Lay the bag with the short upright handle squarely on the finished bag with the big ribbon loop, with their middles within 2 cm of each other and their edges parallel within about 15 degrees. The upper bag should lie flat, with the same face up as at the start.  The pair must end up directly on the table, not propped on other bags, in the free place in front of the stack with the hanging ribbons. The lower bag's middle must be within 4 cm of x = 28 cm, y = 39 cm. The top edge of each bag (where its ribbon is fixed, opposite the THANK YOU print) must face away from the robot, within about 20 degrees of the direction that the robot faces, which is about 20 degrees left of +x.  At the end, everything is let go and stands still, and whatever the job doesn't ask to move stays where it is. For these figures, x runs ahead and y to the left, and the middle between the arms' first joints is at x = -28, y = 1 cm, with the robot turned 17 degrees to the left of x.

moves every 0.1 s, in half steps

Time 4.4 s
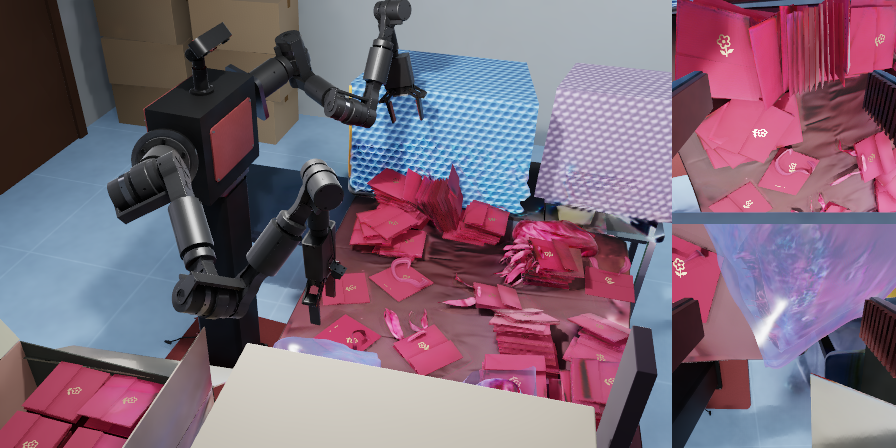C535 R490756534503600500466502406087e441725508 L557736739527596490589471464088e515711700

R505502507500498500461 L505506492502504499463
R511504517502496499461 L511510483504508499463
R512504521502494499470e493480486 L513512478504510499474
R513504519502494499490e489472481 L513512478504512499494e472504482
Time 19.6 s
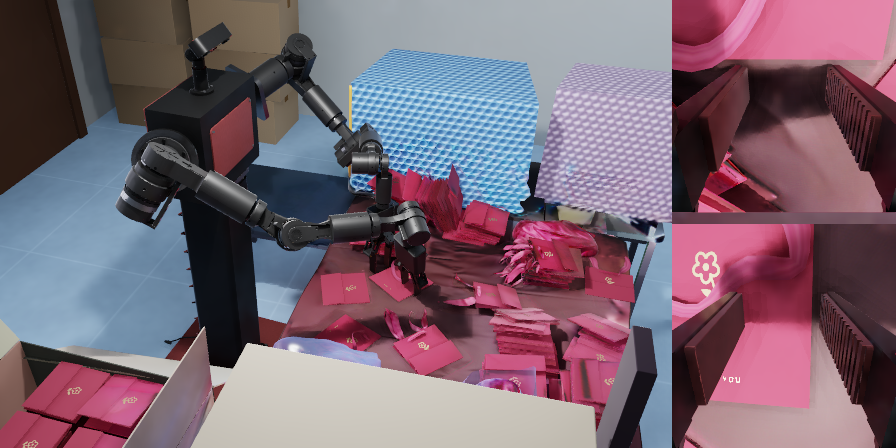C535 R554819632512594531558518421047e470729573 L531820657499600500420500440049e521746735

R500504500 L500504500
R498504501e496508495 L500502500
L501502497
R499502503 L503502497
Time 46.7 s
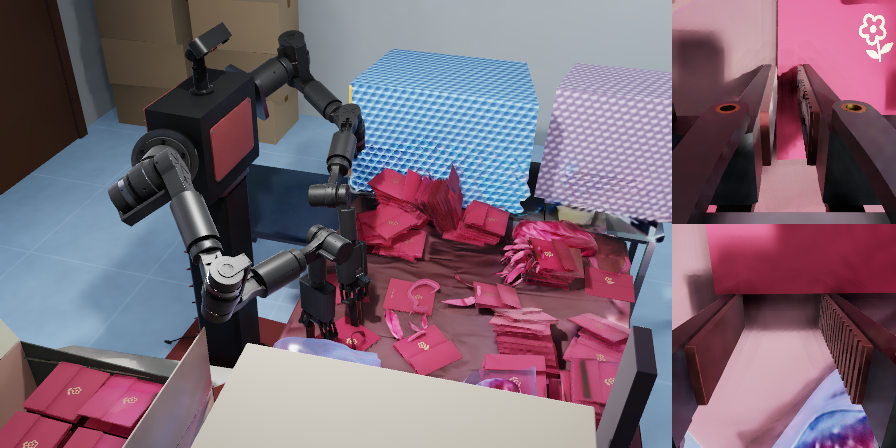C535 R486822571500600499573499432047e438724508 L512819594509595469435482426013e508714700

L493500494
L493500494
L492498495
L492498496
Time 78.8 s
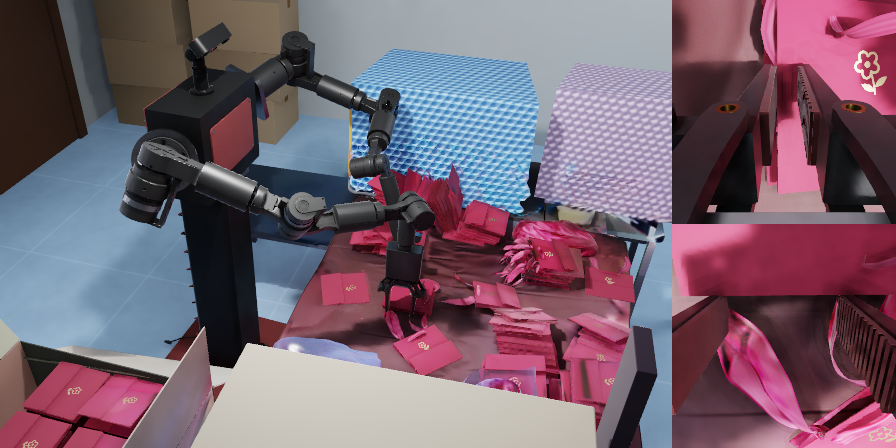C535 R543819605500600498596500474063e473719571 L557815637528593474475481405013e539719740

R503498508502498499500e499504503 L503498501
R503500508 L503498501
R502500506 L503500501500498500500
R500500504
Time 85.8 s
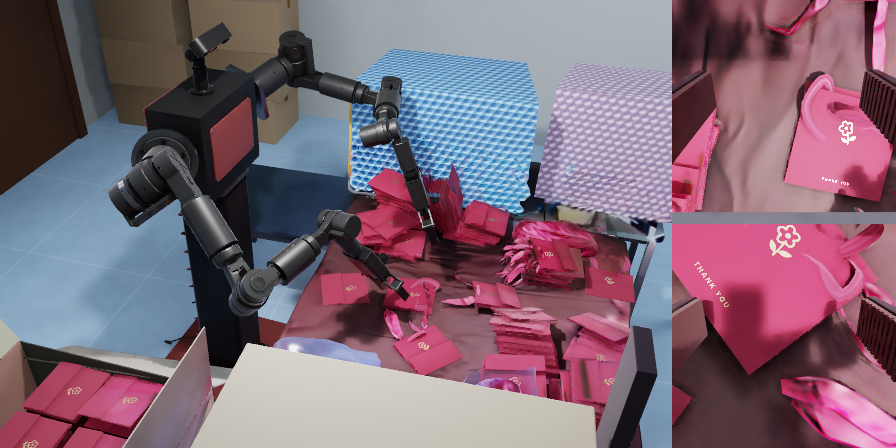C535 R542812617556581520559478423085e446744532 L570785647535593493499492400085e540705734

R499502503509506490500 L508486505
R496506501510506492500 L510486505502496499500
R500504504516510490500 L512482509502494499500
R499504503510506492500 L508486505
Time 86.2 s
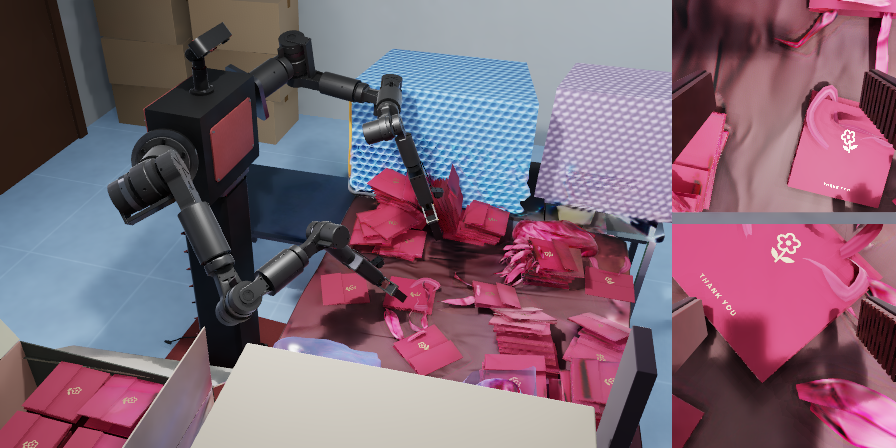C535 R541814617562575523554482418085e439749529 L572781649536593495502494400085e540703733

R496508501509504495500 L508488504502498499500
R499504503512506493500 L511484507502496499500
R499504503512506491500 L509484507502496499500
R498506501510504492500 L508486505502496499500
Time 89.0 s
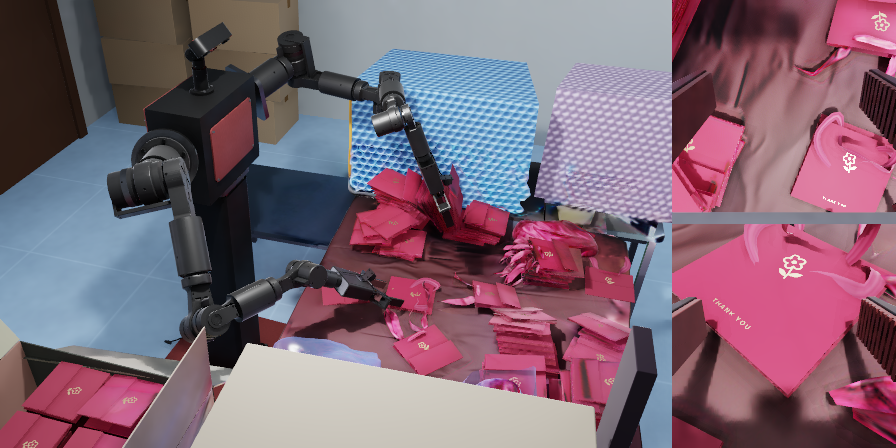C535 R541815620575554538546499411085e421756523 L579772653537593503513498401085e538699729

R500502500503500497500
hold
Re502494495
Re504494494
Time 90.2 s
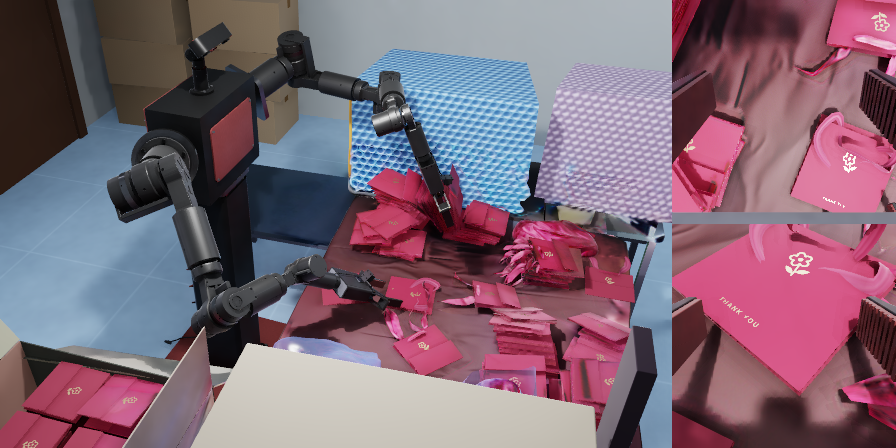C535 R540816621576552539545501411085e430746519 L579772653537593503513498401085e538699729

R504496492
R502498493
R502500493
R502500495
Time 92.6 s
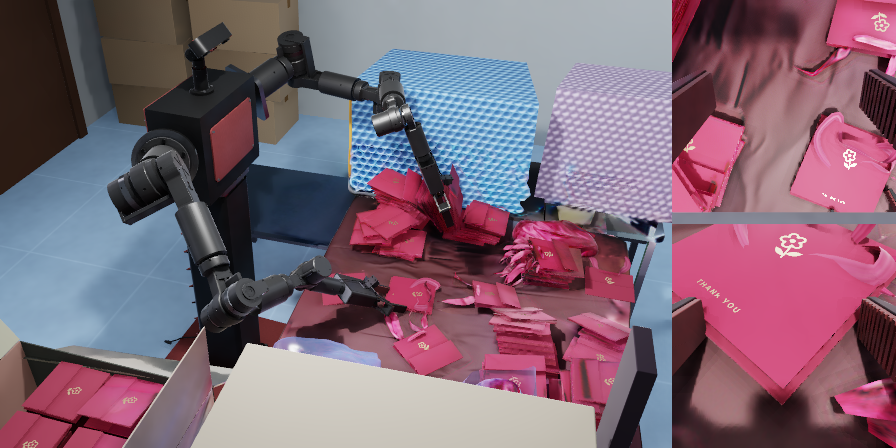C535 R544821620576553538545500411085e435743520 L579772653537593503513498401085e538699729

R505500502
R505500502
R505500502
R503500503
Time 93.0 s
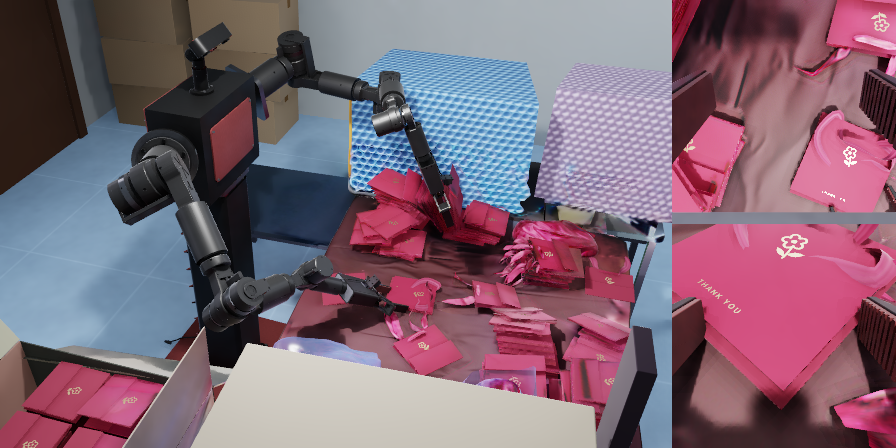C535 R545821620576553538545500411085e436743521 L579772653537593503513498401085e538699729

R503500503
R505500502
R505500502
R504500500
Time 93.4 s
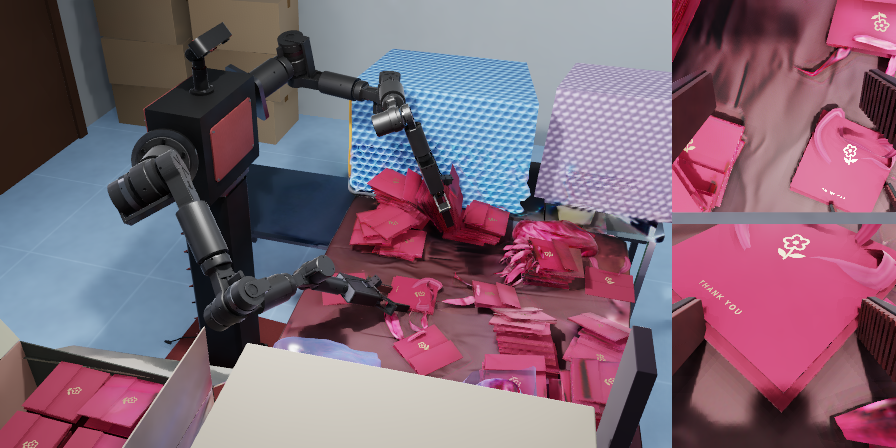C535 R546821621576553538545500411085e437743521 L579772653537593503513498401085e538699729

R504500500
R503500503
R503500503
R503500501
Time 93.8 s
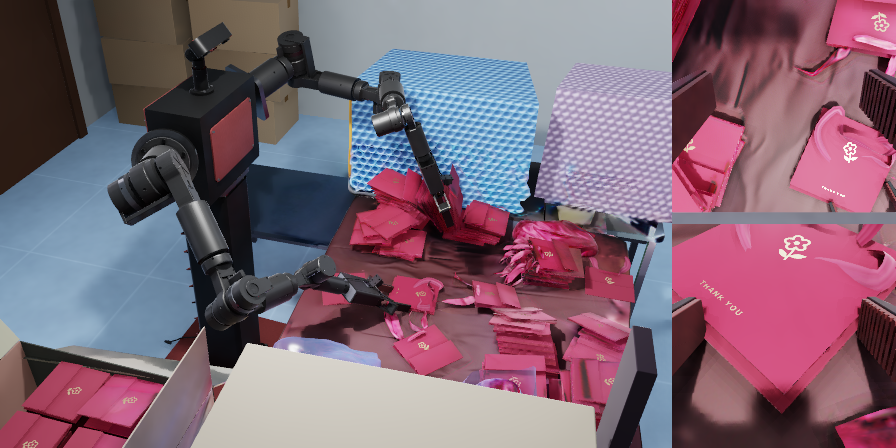C535 R547821621576553538545500411085e438743522 L579772653537593503513498401085e538699729

hold
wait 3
R506500504
R513502506
R518500508
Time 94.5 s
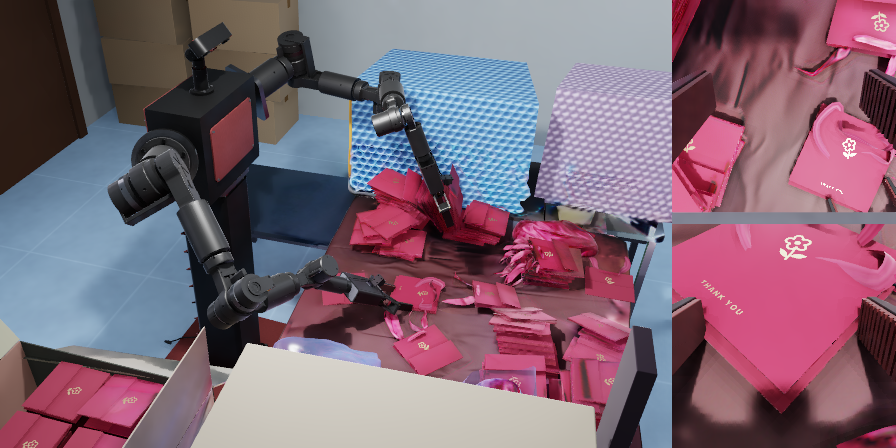C535 R548821622576553539545500411085e439743523 L579772653537593503513498401085e538699729

R521498510
R500500500
R500500500
R500508494
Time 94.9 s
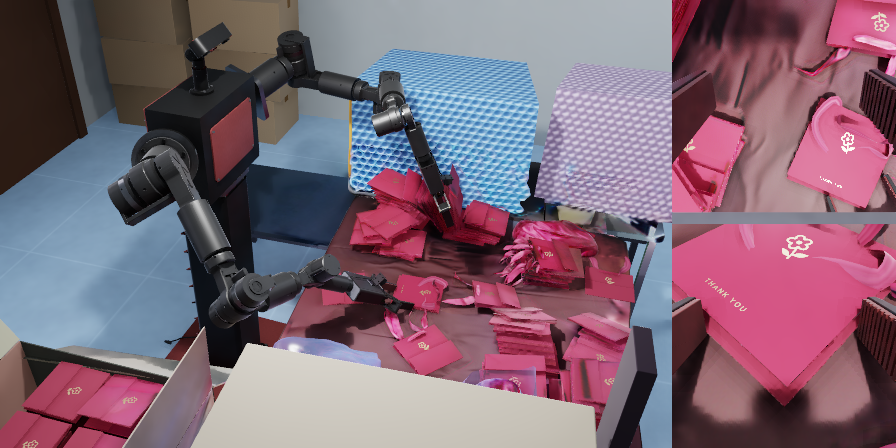C535 R549821622576553539545500411085e439743523 L579772653537593503513498401085e538699729

R494504496
hold
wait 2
R503498501
R505498502499500498500
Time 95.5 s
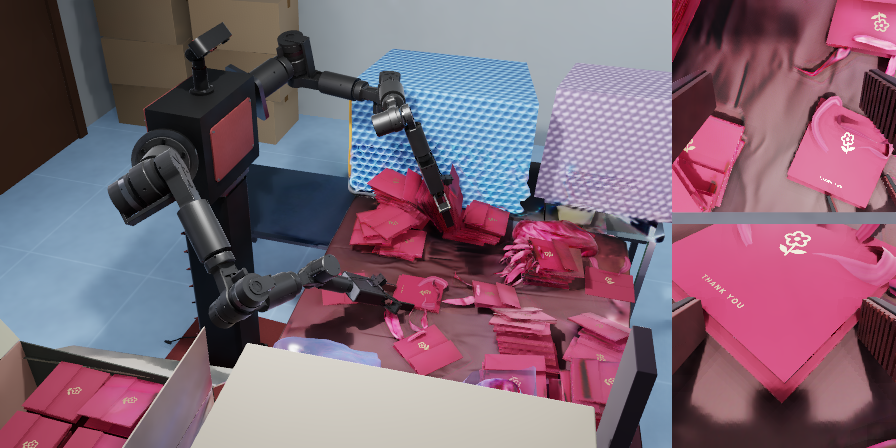C535 R549821622576553538545500411085e439743523 L579772653537593503513498401085e538699729

R510498505
R513500506
R517498511
R522498513
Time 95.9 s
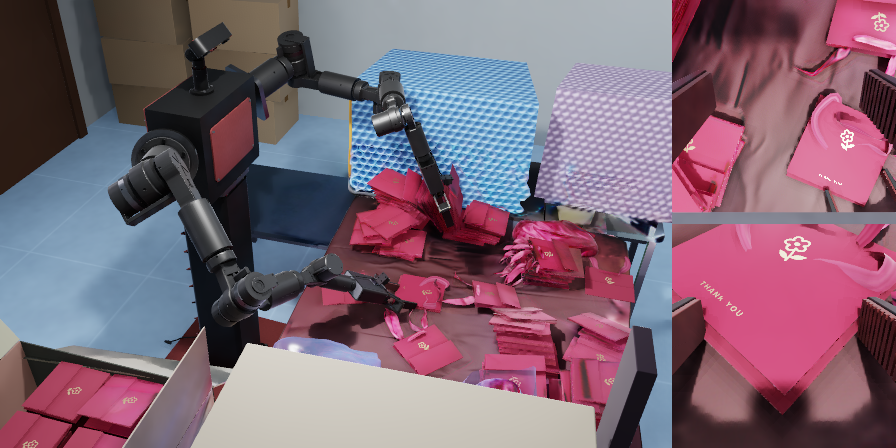C535 R552821623576552538545499411085e441743525 L579772653537593503513498401085e538699729

R522500513
R522500513
R520498514
R519498512
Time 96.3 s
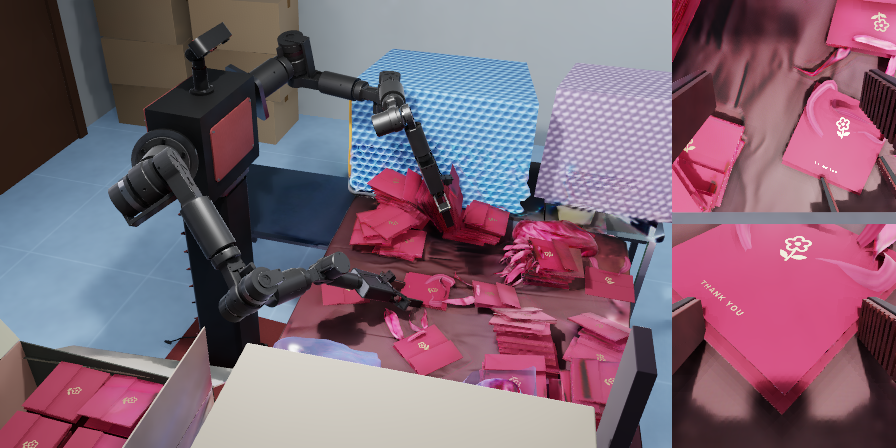C535 R556821626576552538545499411085e444743529 L579772653537593503513498401085e538699729

R519498512
R518500515
R512500509
R510498509
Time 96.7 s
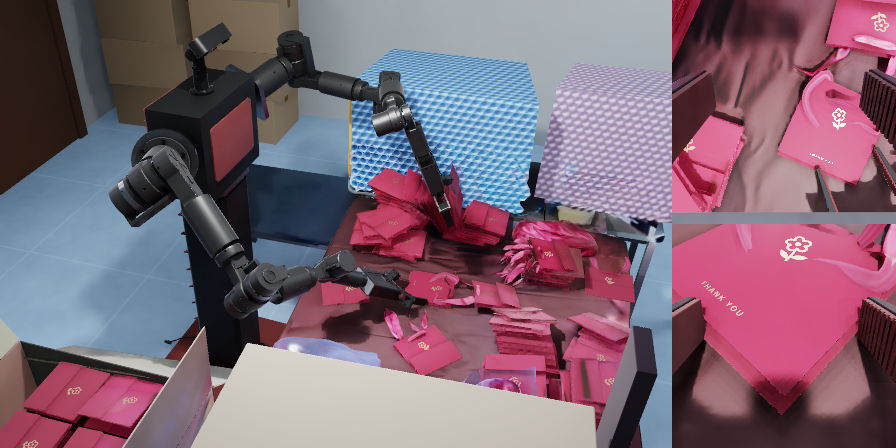C535 R559821628576552538545499411085e447743531 L579772653537593503513498401085e538699729

R512500510
R512500510
R510500509
R510500509
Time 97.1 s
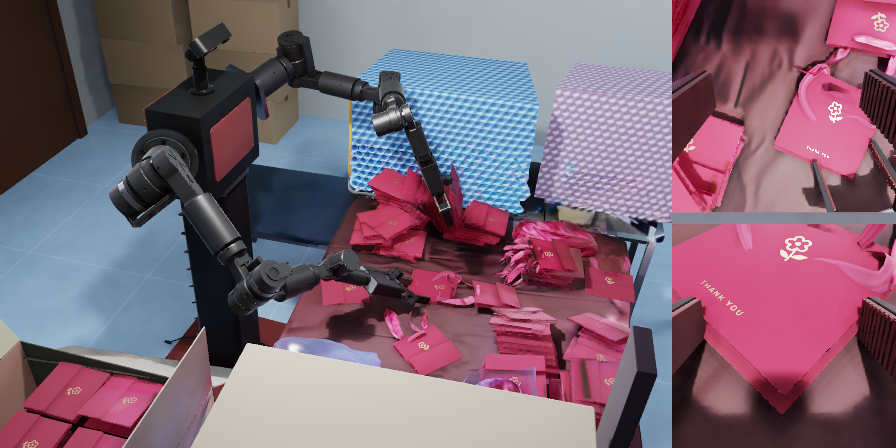C535 R562821629576552538545500411085e448743533 L579772653537593503513498401085e538699729

R510498509
R507498508
R507500508
R507500506
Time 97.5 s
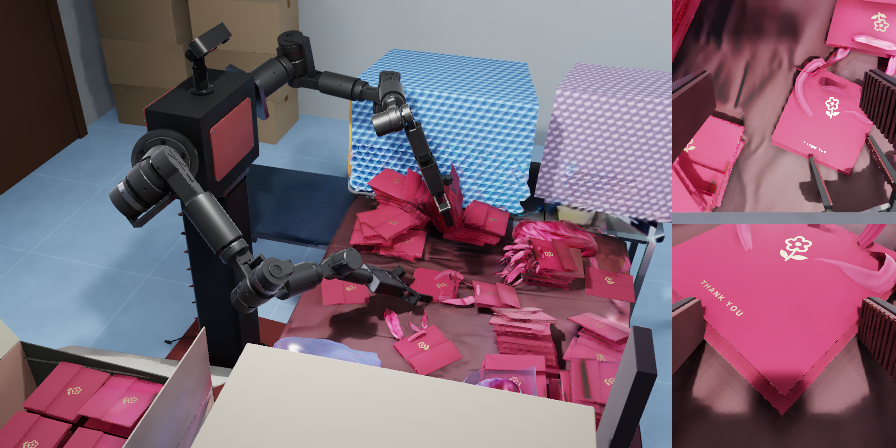C535 R563821631576552538545499411085e450742535 L579772653537593503513498401085e538699729

R505500507
R505500507
R505500507
R504500505
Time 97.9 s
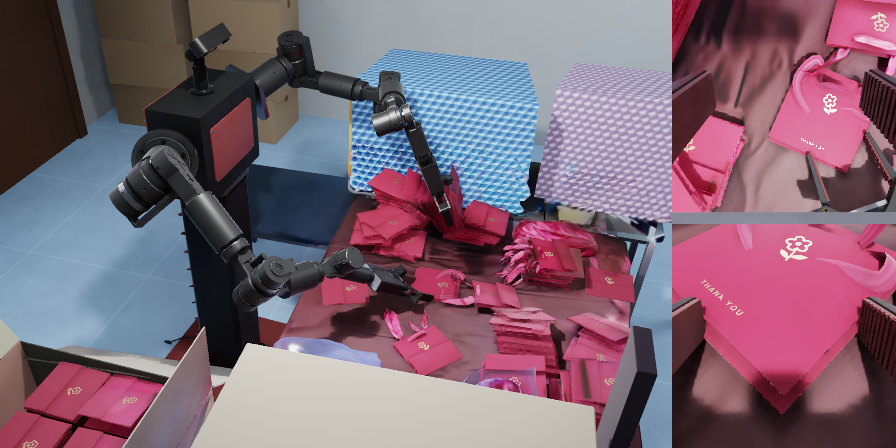C535 R564821632576552538545500411085e450742536 L579772653537593503513498401085e538699729

R504500505
R503500503
R501500504
R502500506
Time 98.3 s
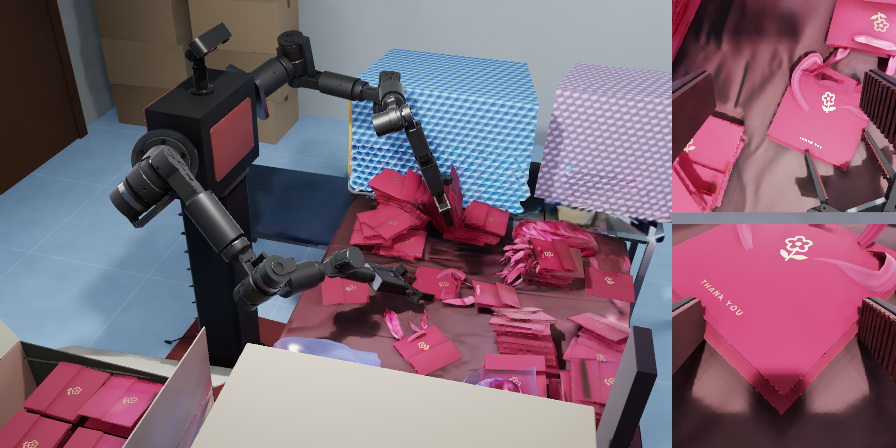C535 R565821633576552538545500411085e451742537 L579772653537593503513498401085e538699729

R504500505
R504500505
R504498505
R503500503
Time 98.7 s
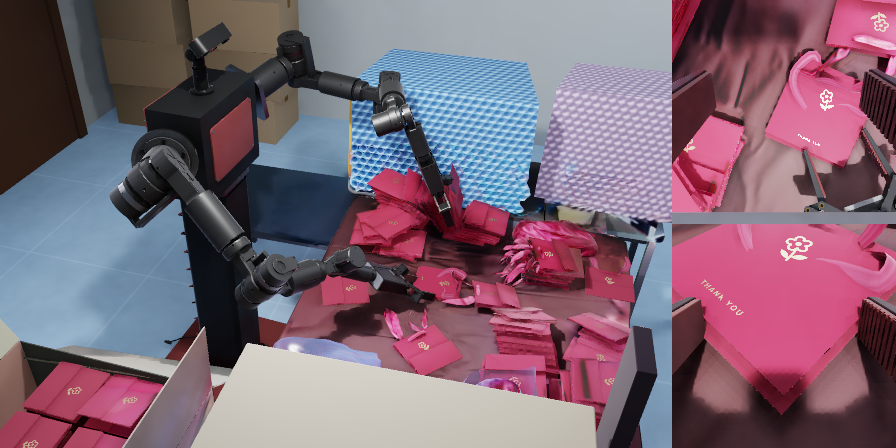C535 R566821633576552538545500411085e452742538 L579772653537593503513498401085e538699729

R501500504
R502500506
R504500505
hold
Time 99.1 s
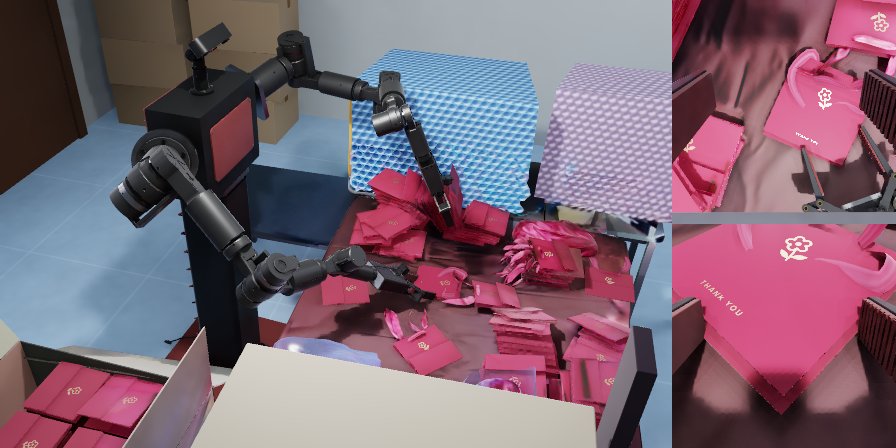C535 R566821634576552538545500411085e452742539 L579772653537593503513498401085e538699729

hold
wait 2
R501500502500502500500
R504498505
R507498508
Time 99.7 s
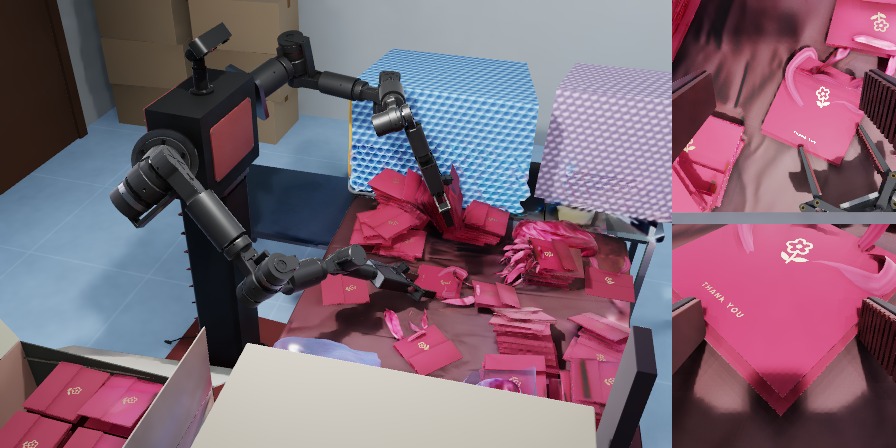C535 R567820635576552538545499410085e452743540 L579772653537593503513498401085e538699729

R510498511
R514498516
R517500517
R518500519
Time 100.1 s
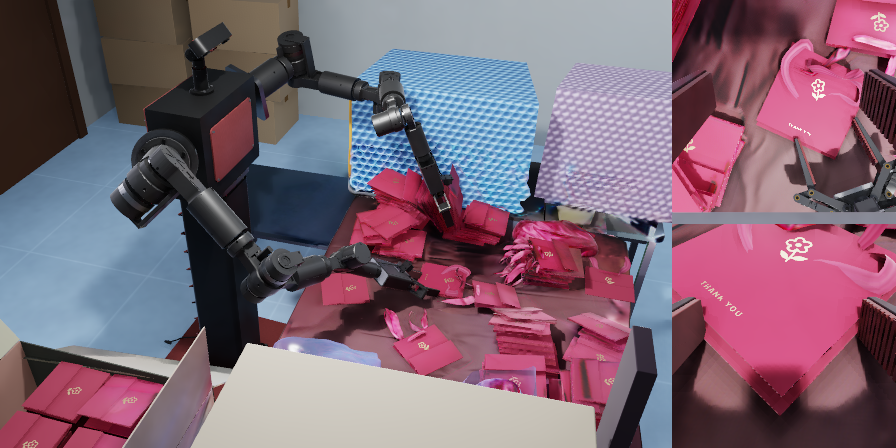C535 R570820638577552537544499410085e454742544 L579772653537593503513498401085e538699729

R516500520
R514500520
R514498520
R513498523
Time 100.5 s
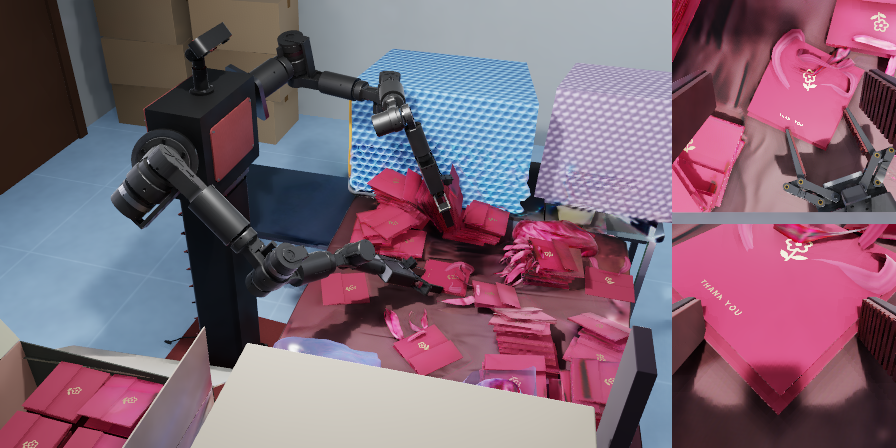C535 R573820642577553537544499410085e457742549 L579772653537593503513498401085e538699729

R513500523
R511500524
R511500524
R506500515
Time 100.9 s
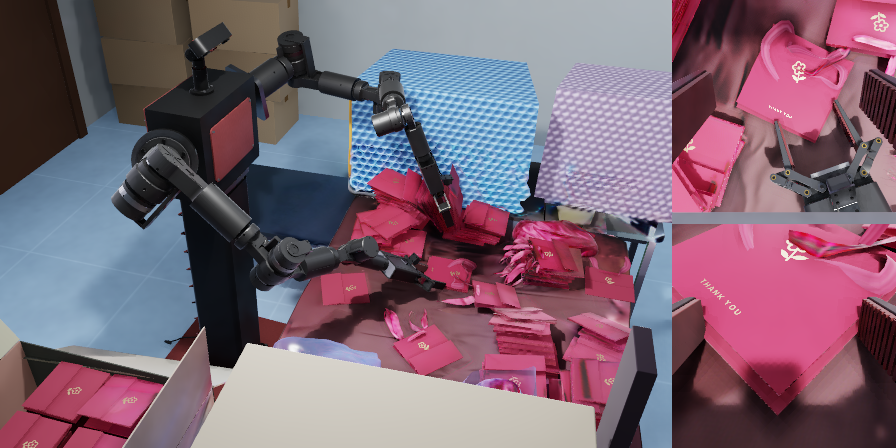C535 R575820646577552537544499410085e458742553 L579772653537593503513498401085e538699729

R503500514
R506500517
R506498515
R505500513
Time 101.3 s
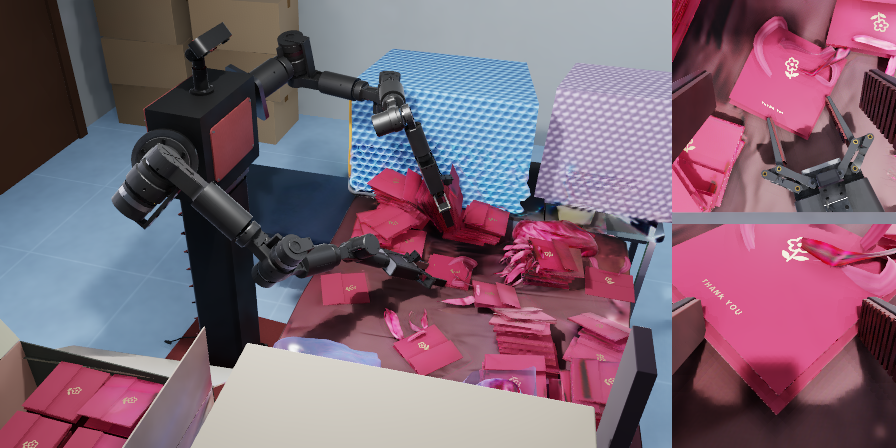C535 R576820649577552537544499410086e459742556 L579772653537593503513498401085e538699729

R506500515
R506498515
R502500510
R503500509
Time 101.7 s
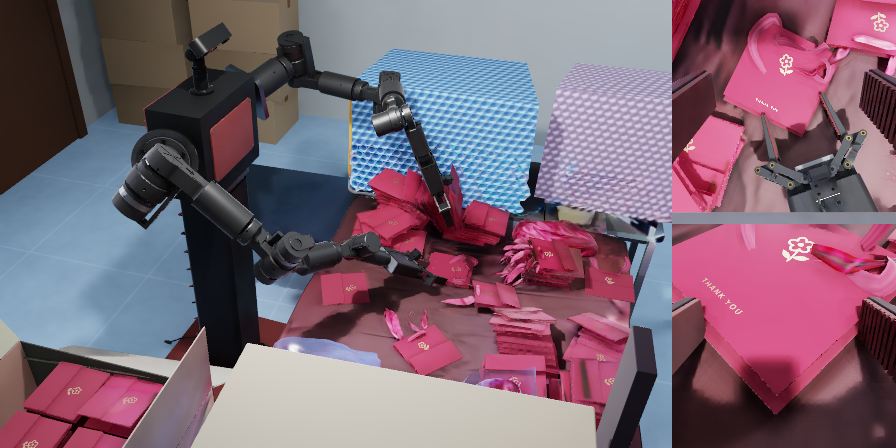C535 R577820651576553537544499410086e460742559 L579772653537593503513498401085e538699729

R504500511
R502500512
R502500510
R503500508
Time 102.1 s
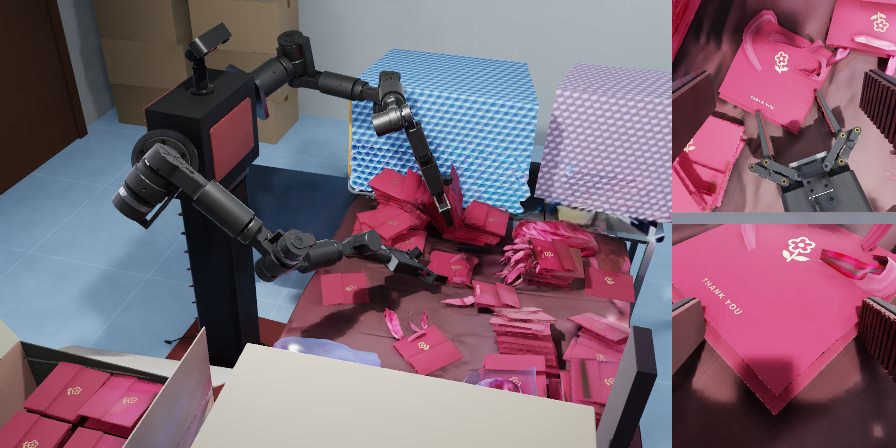C535 R578820653577553537544499410086e460741561 L579772653537593503513498401085e538699729

R503500508
R501500508
R501500508
R500500506
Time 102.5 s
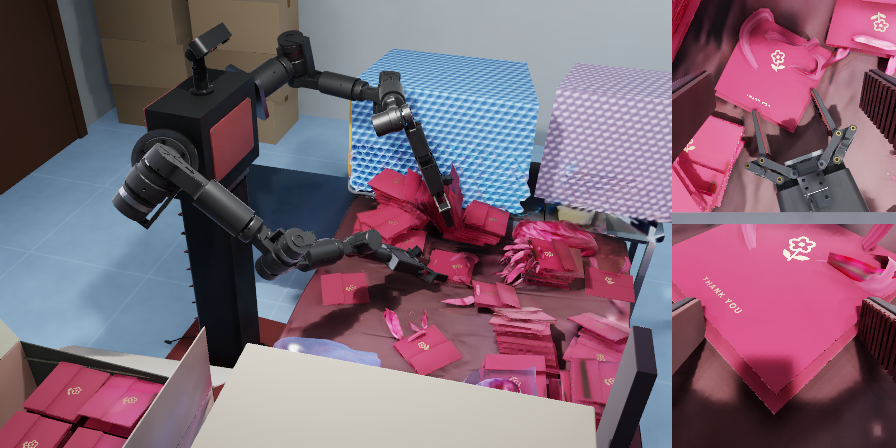C535 R578820655576553537544499410086e461741563 L579772653537593503513498401085e538699729

R502500506
R502500506
R502500506
R500502506
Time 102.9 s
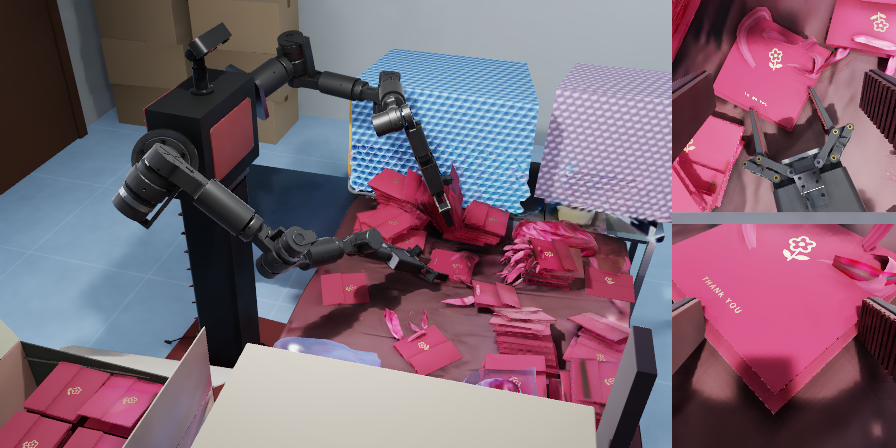C535 R579820656576553537544499410086e461741564 L579772653537593503513498401085e538699729

R500502504
R501500504
R502500506
R500500506
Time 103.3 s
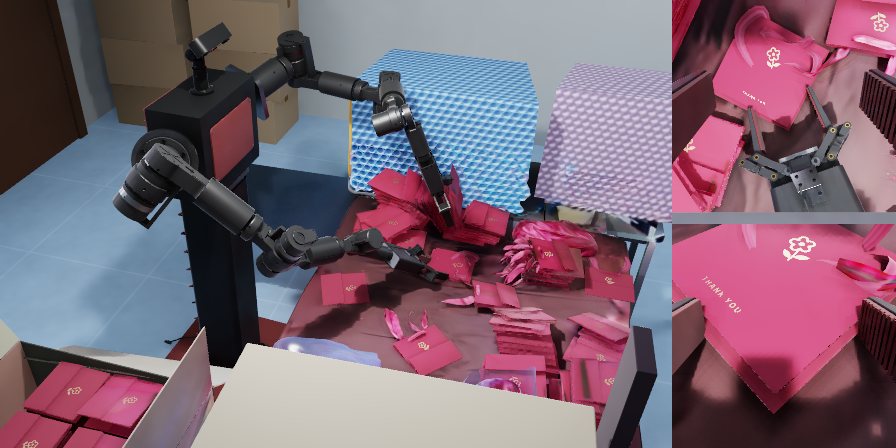C535 R579820657576553537544499410086e461741565 L579772653537593503513498401085e538699729

R500500506
R501500504
hold
hold
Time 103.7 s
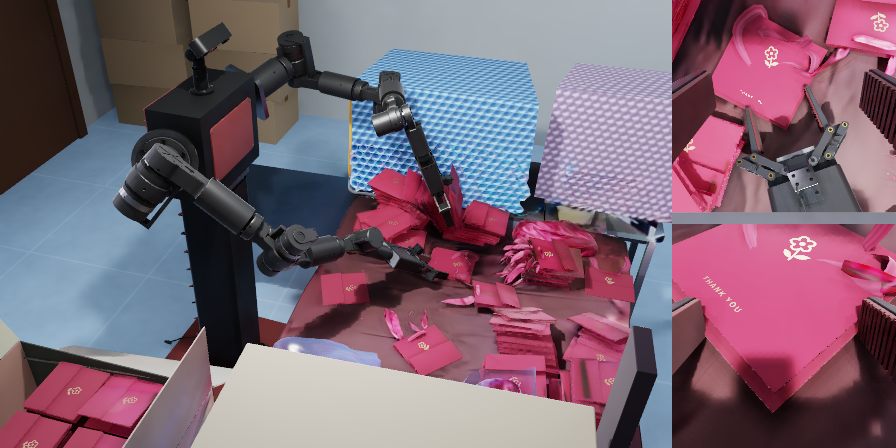C535 R579820657576553537544499410086e461741565 L579772653537593503513498401085e538699729

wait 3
R495498498
R490496495
R485490493
R484484491
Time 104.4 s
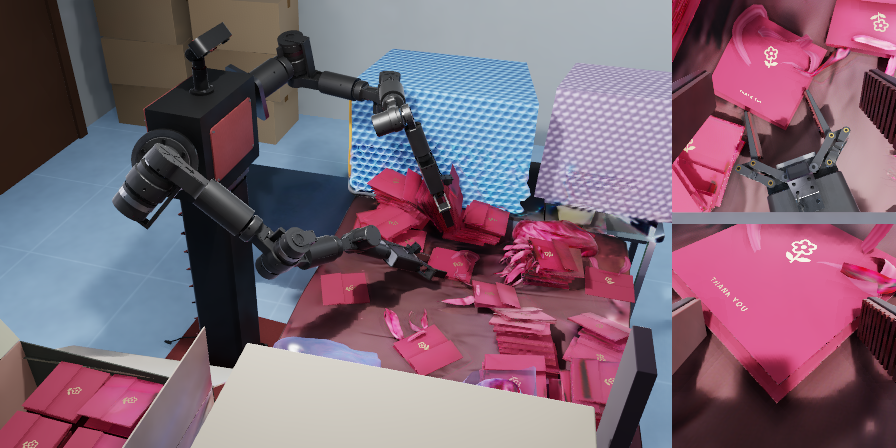C535 R577818657576552538544499410086e461741563 L579772653537593503513498401085e538699729

R486482492
R488480491
R488476491
R489474493
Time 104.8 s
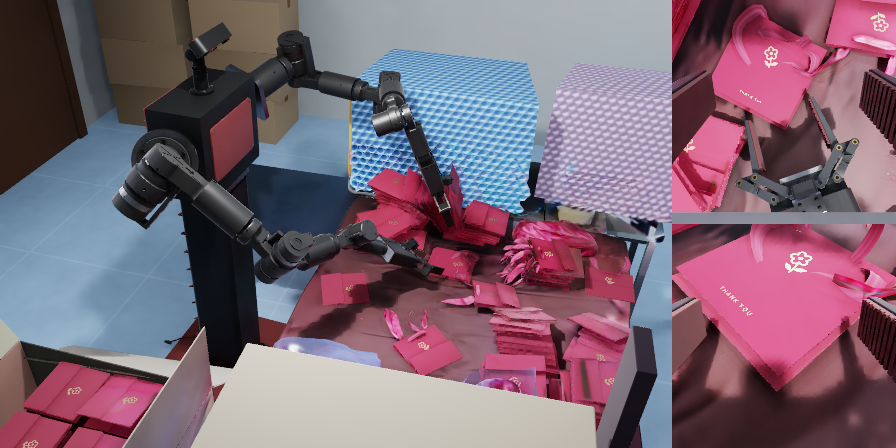C535 R575814655577552537544499410086e460741558 L579772653537593503513498401085e538699729

R489476493
R489476493
R494486496
R499496498
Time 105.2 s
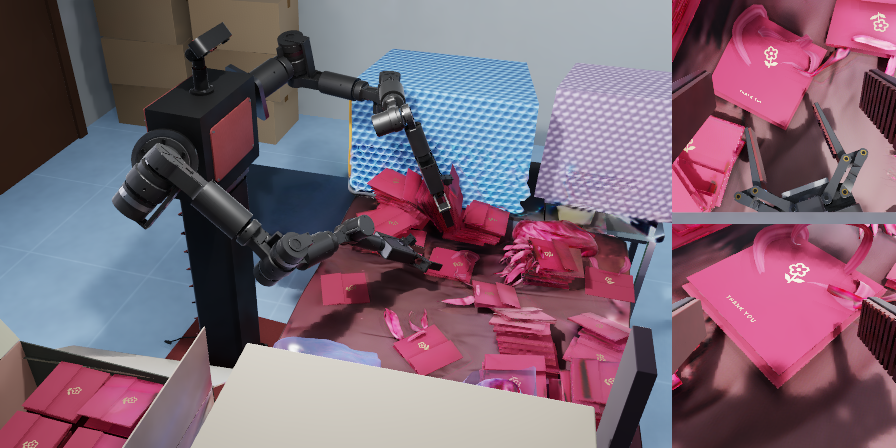C535 R573810655577552537544499410086e460740555 L579772653537593503513498401085e538699729

hold
hold
hold
hold
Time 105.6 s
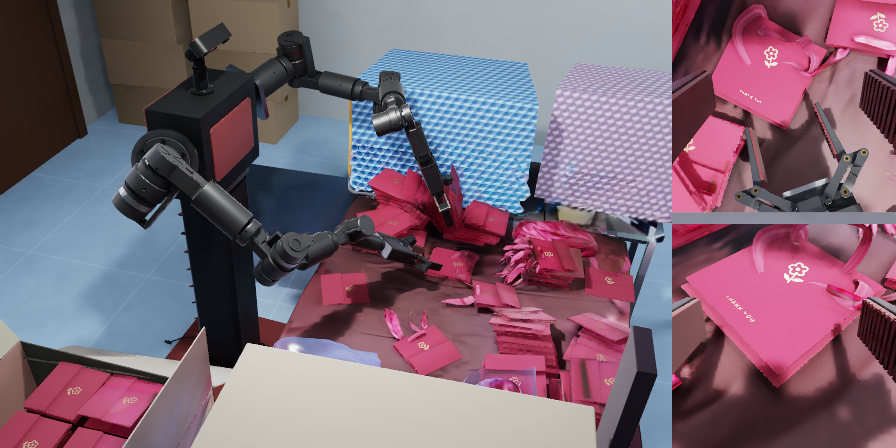C535 R573810654577552537544499410086e460740555 L579772653537593503513498401085e538699729

hold
hold
hold
hold
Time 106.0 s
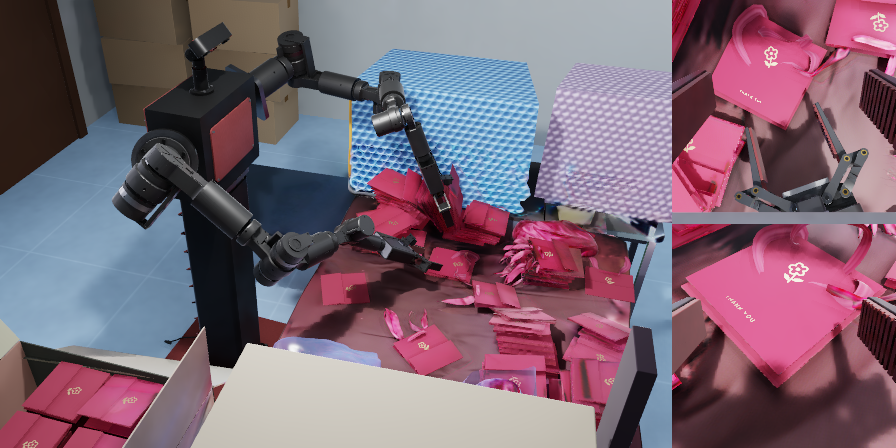C535 R573810654577552537544499410086e460740555 L579772653537593503513498401085e538699729

hold
hold
hold
hold
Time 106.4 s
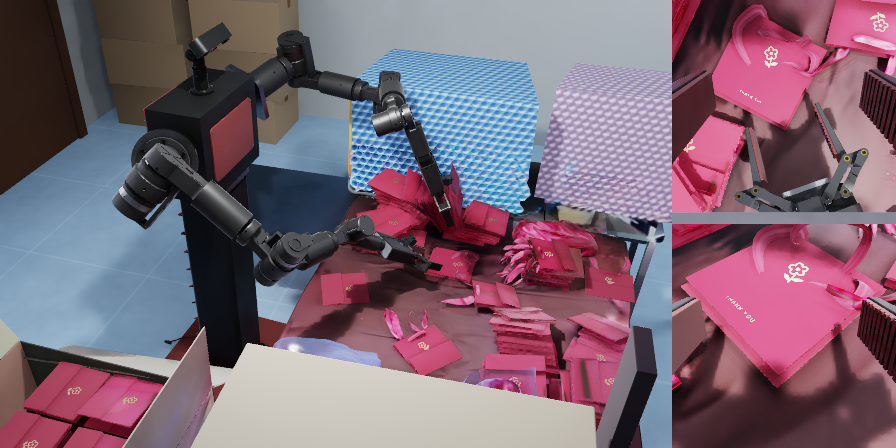C535 R573810654577552537544499410086e460740555 L579772653537593503513498401085e538699729

done
